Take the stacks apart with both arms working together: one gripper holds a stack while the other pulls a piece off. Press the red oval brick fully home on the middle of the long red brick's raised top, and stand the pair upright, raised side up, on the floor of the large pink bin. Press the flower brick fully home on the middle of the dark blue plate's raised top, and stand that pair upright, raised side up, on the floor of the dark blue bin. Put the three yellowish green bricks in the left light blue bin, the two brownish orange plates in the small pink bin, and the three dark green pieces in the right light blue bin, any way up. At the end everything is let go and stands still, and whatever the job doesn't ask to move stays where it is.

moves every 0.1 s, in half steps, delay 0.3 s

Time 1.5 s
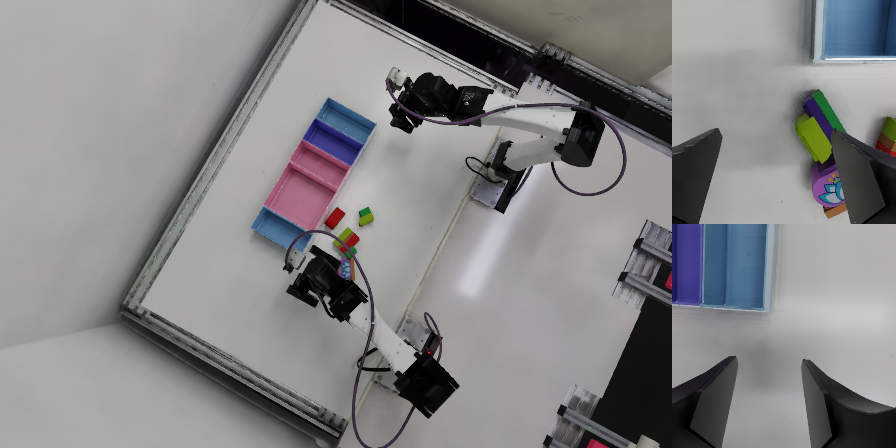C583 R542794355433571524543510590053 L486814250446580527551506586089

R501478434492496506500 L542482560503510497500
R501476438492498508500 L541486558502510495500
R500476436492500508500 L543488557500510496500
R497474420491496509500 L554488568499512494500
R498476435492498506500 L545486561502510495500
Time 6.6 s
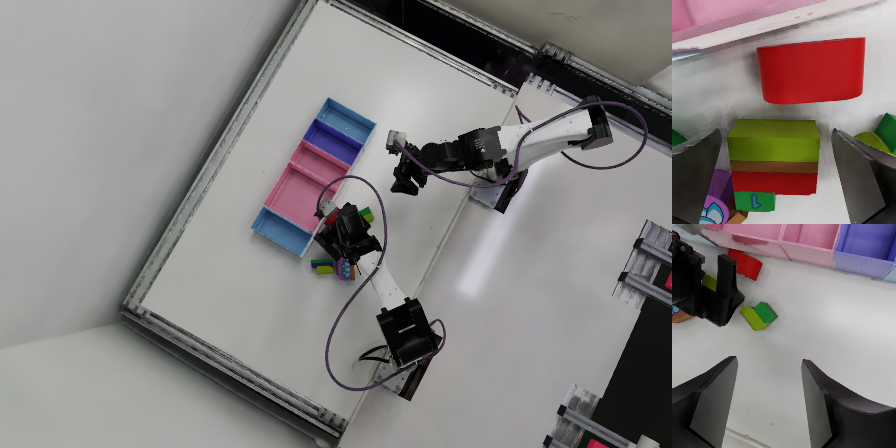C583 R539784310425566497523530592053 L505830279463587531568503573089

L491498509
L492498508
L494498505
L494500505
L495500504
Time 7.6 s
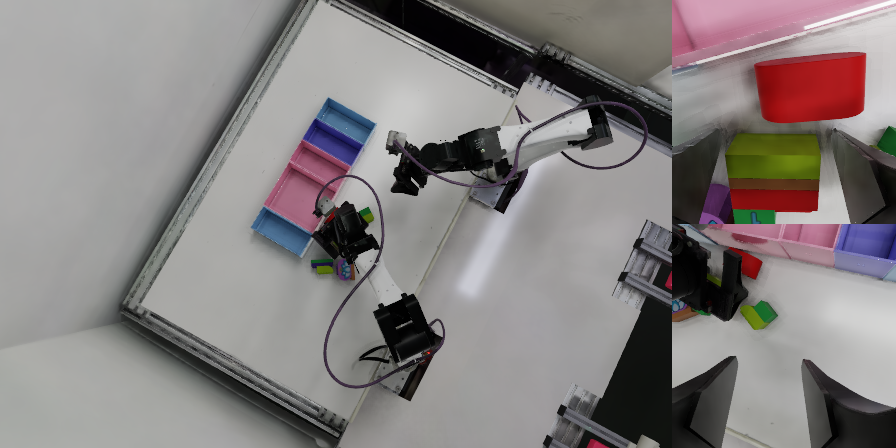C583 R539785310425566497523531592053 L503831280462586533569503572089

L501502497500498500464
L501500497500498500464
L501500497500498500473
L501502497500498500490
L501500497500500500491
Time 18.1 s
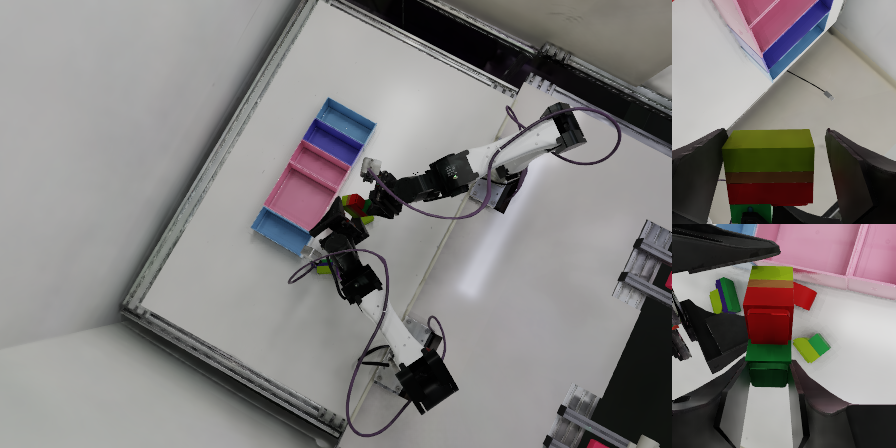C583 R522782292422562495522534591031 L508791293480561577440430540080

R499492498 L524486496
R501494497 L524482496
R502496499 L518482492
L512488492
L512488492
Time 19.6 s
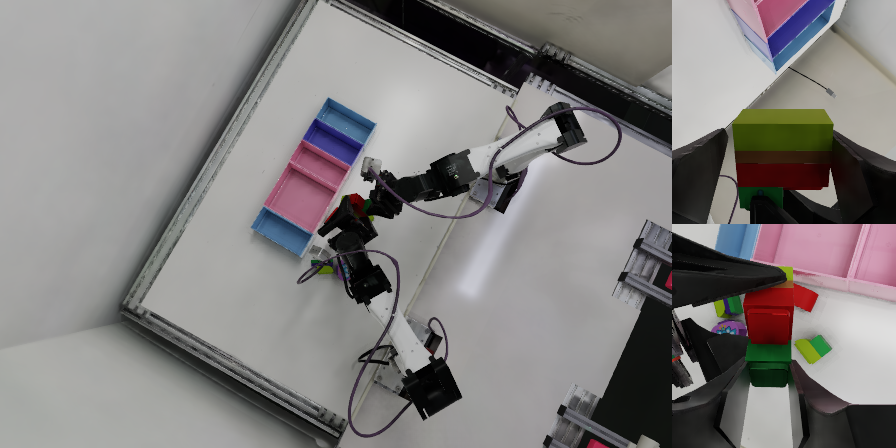C583 R522781292421561495521535591031 L513789292479562575439431540080

L500492500
hold
hold
hold
L498502501500500500473
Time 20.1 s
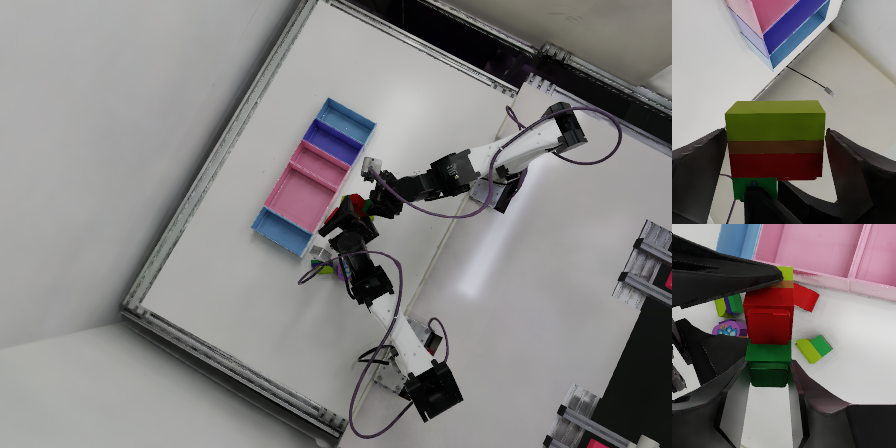C583 R522781292421562494521535591031 L513786292479562576440431540080

L498502501500500500473
L500502500500500500480
L500502500500500500490
L500502500500500500490
L500502500500500500490
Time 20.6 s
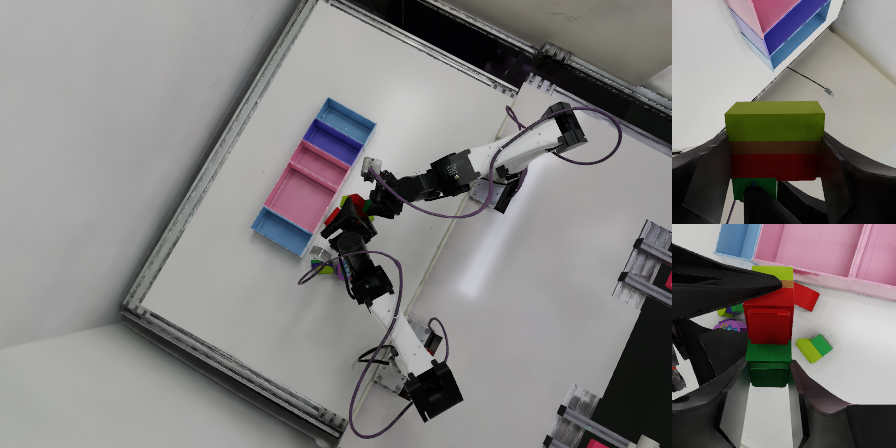C583 R522781292421562494521535591031 L513786292479562575440431540063

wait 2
R509496500
R518488501
R526482504
R534476502
R538472503 L495504498
R539468500 L491506495
R534472511497506499490 L486510493496494502490
R527482525497512497490 L491508495
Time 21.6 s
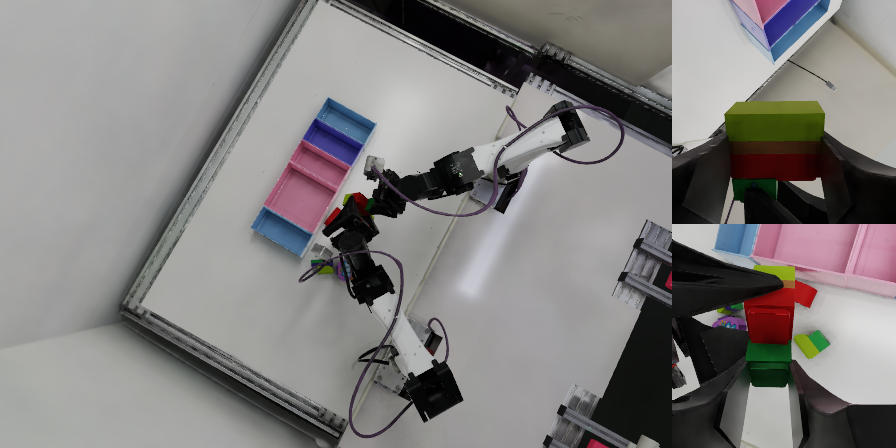C583 R525780293422562495521535591031 L515785293482561577440431540063

R504510553494526492490 L502506499
R489530573492536488490 L507504501
R482532574493536490490 L507504501
R479542575494538487490 L507504501
R475552572494540485490 L507504501
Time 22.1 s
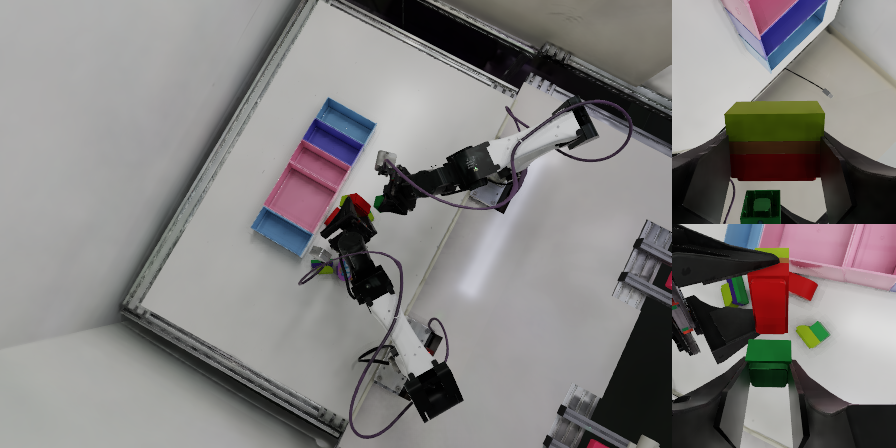C583 R528774296421561496525538589031 L513786293477562575440430539063

R476552565494536485490 L507504501
R471556577494540485490 L507504501
R469552577492542488490 L504504500
R471546568493538490490 L504504500
R467544574493540490490 L502504499
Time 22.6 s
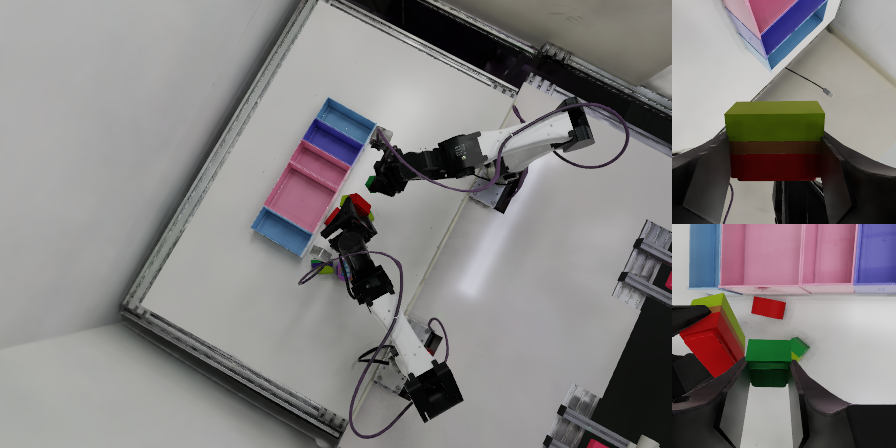C583 R524778308423564508543541581031 L513786293478562576440430539063

R463538575492542492490 L502504499
R465530568493538494490 L499504498
R461526574494540496490 L500504500
R457522576492542497490
R461518570495538498490
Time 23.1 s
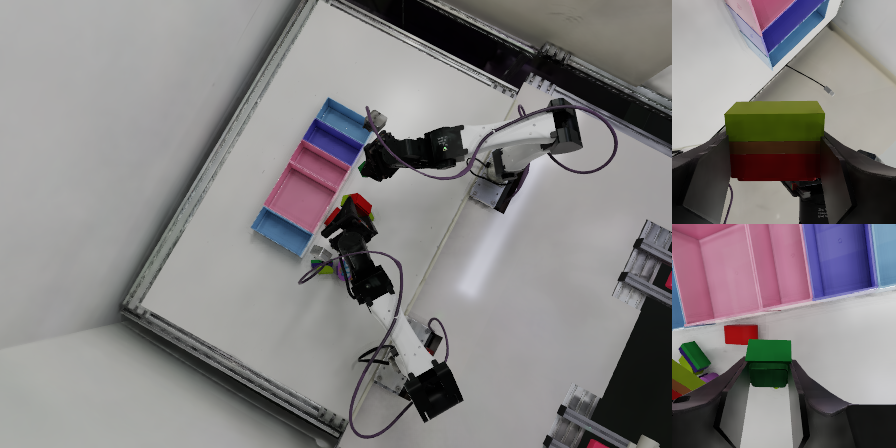C583 R521787321432570520561540568031 L514786293479562576440431540063

R460524577494542496490
R465530579493542494490
R467526569493538494490
R469532577494542492490
R472536580493544490490
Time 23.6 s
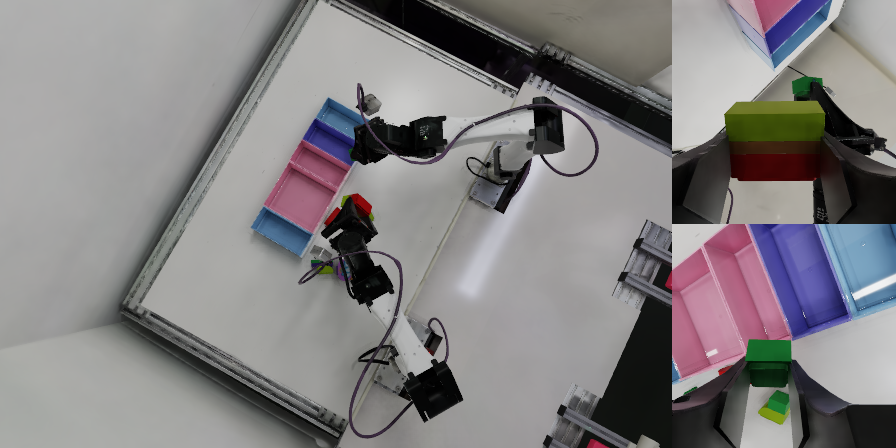C583 R514792332438573530575542552031 L514787292479562576440431540063

R476532570493538490490
R478538578493542490490
R481540581492544488490
R482534572495540489490
R484538573494538487490
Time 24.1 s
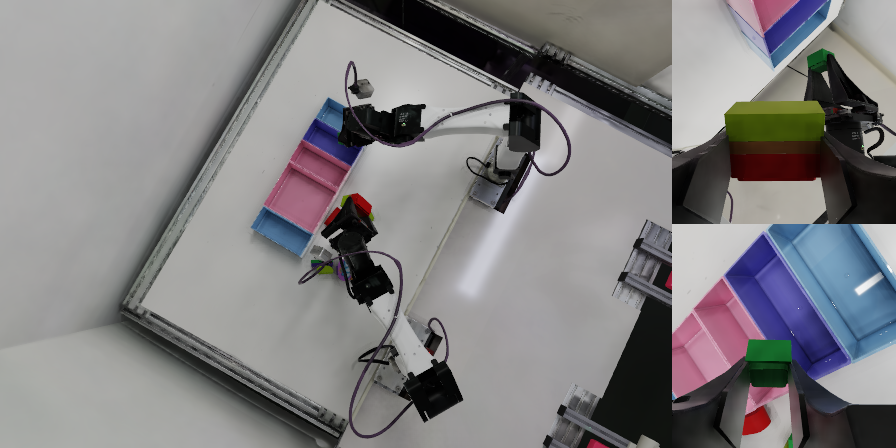C583 R507797346448576539585542531031 L514786293479562576440431540063

R492538565496536486490
R490534561496534486490
R494534555496532486490
R503530542499524487490
R507528536499522487490
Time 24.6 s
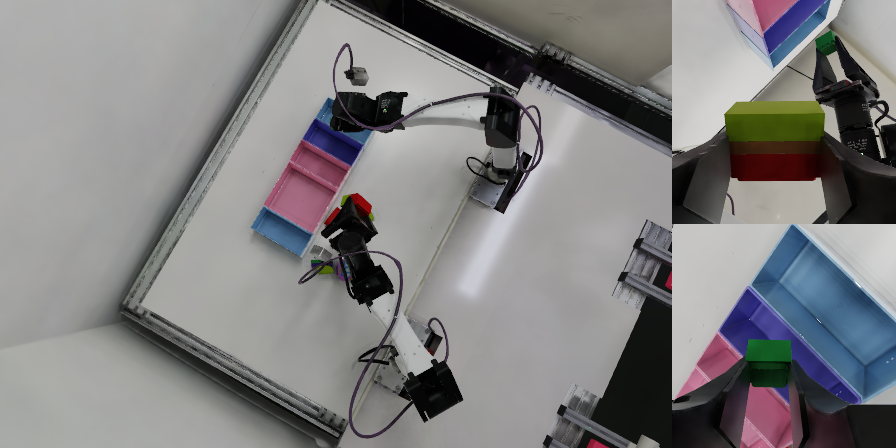C583 R501801357458579544590541512031 L514786293479562576440431540063

R510524533500518489490
R504522533500518489490
R505524535500518489490
R505526535500518489490
R506528532501518488490
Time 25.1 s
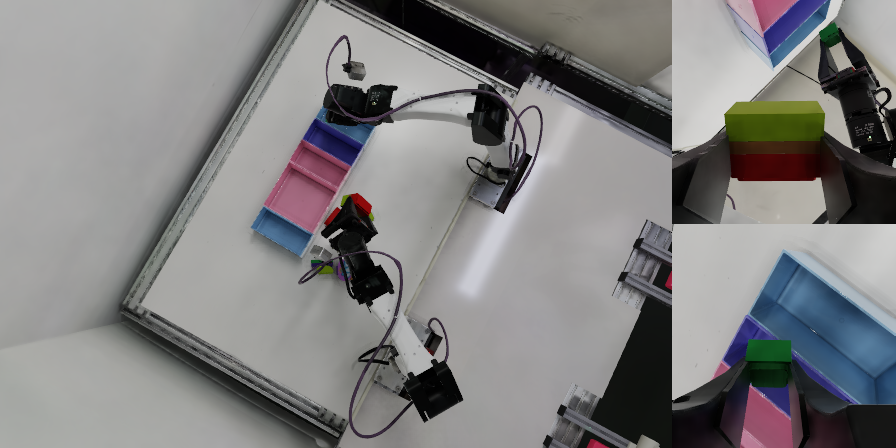C583 R500803361463581546592540503031 L514786293479562576440431540063

R508526532501516488490
R510524526501514488490
R512520521501512488490
R514518518502510490490
R512518517502510490490
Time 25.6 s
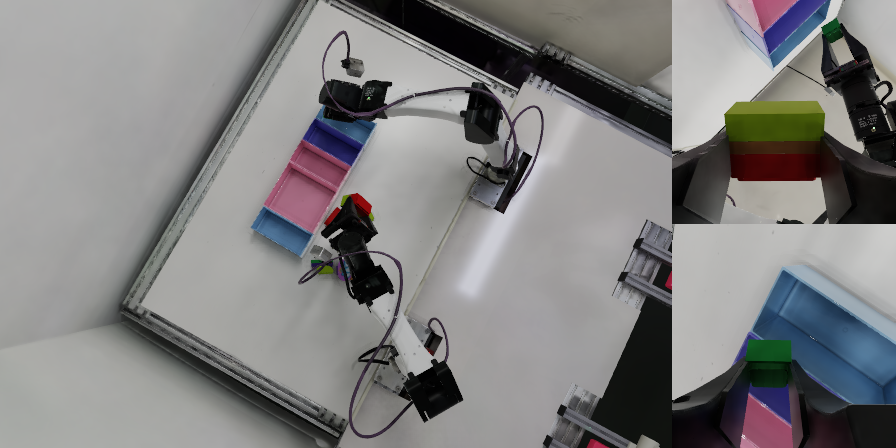C583 R498804364467582546592539498031 L514786293479562576440431540063

R512518517502508490490
R512518517502508490490
R511516515503508492490
R511512510504506494490
R507504506
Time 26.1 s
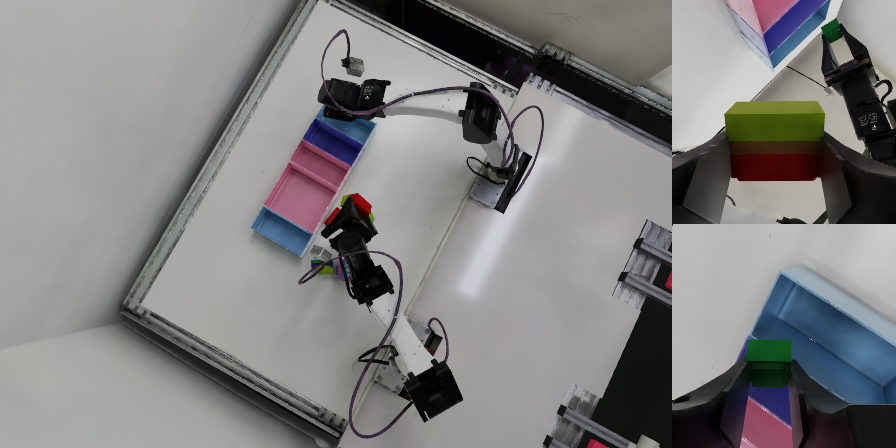C583 R498805365469583547593537495031 L514786293479562576440431540063

hold
hold
hold
hold
hold
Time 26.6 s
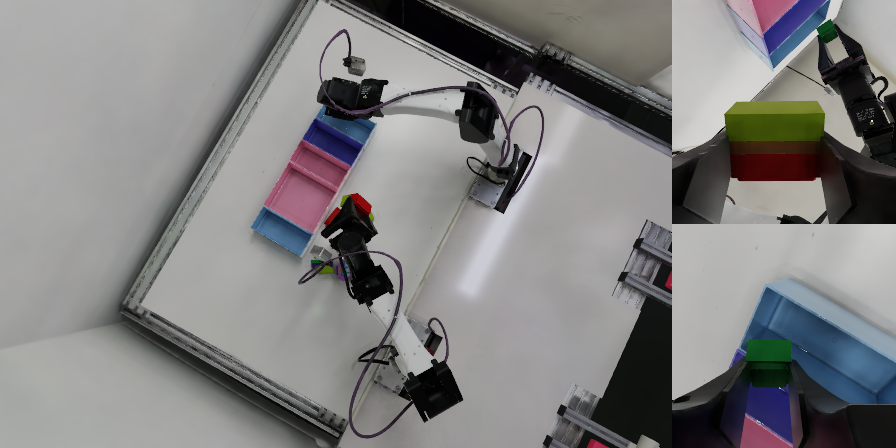C583 R500807367473583549594535493031 L514786293479562576440431540063

R497502497
R496506500
R494512501
R490518502
R488526503
R488532503
R488542503
R492552501
R496566502
R498572501
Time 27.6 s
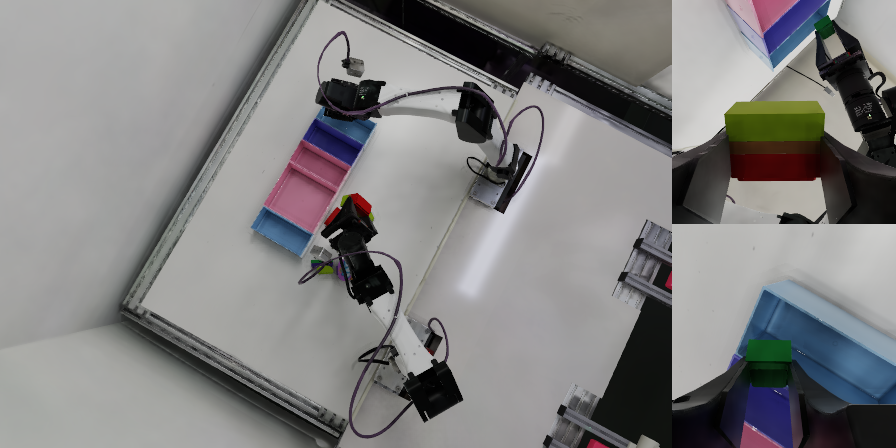C583 R499809367473583549594535493031 L514786293479562576440431540063

R496562502
R496548500
R494530501
R496520500
R498516501498498501514
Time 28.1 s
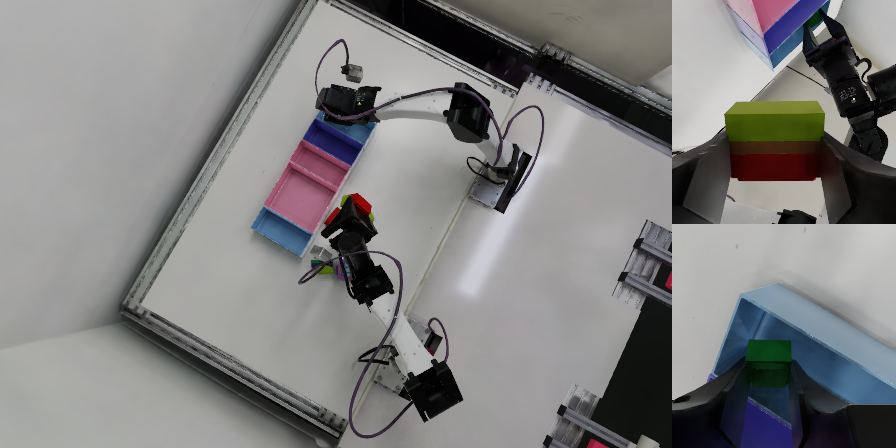C583 R499819367474583549594534493031 L514786293479562576440431540063

R500516500498498501508
R504518498497498499506
R504516498
R504516498
R501512497
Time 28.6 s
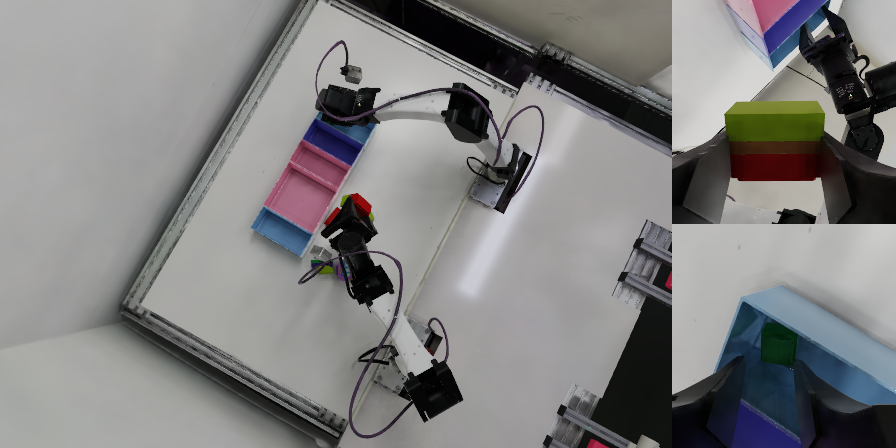C583 R498820368472582550593536493039 L514786293479562576440431540063

R499506498
R500502496
R500500496
R500470496
R500438496
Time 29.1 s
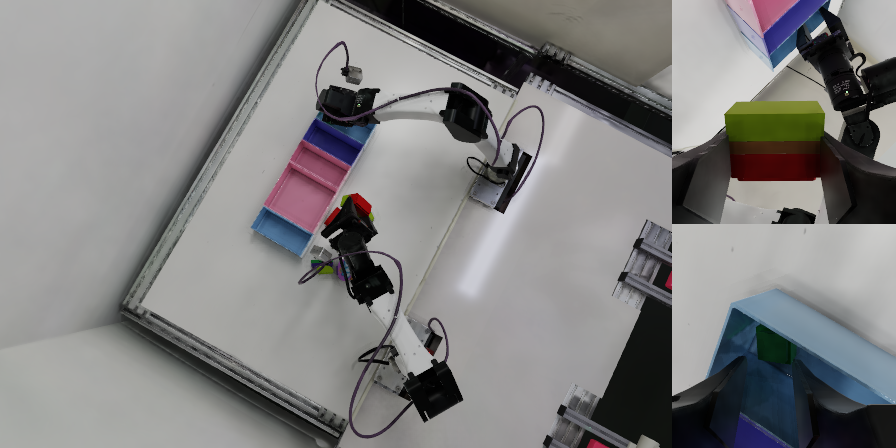C583 R499822368473583549593535493038 L514786293479562576440431540063

R510410478503488501500
R517384460507480506500
R531386436509468509500
R539390419511462510500
R531410418509460511500
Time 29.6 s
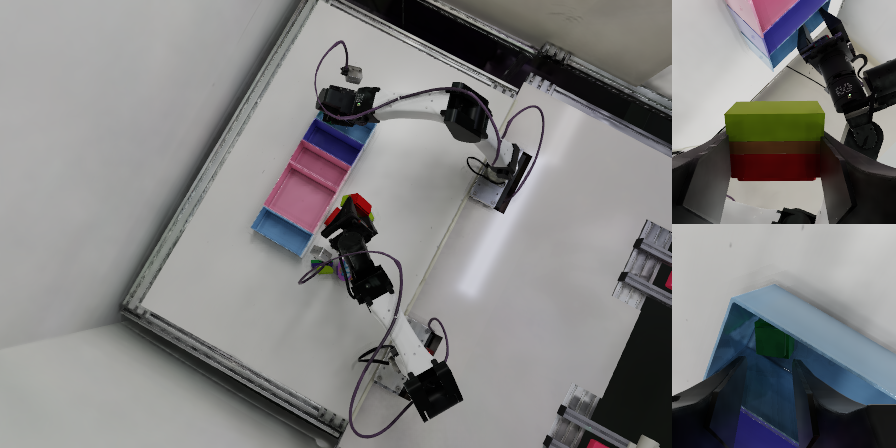C583 R500819367473584548594533495038 L514786293479562576440431540063

R523426418510458513500
R523434420511458515500
R524438426511462515500
R520426421512460517514
R515420421511458519514
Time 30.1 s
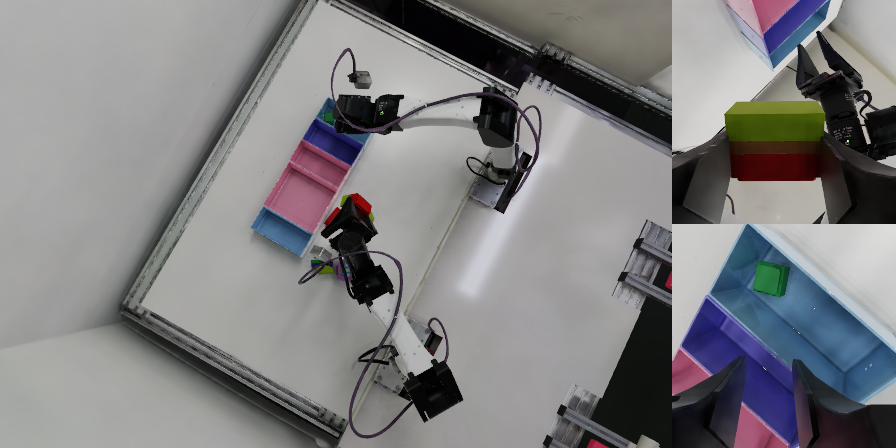C583 R509808354462581544593534516038 L514786293479562576440431540063

R518426426510460517511
R523430424510460517500
R526430421510458517500
R525436423509460516500
R525434419509460516500
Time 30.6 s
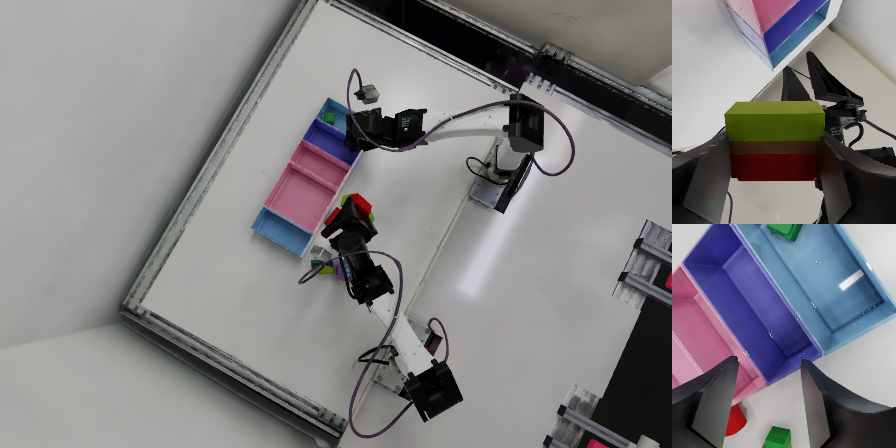C583 R514802342450578538586537537052 L514786293479562576440431540063

R525434419510458517500
R526442425509462516500
R529440422509460516500
R525436419509458516500
R521442425508462514500
